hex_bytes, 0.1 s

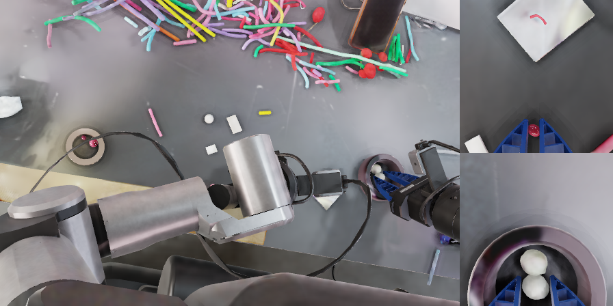R 550 836 102, -20 88 43, 90 0 43, 22. L 332 842 77, 47 88 6, 14 0 -99, 8. Camera 855, 26 95 16, 96 -27 0

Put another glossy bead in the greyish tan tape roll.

800800800807802803C68800800800800800800F68
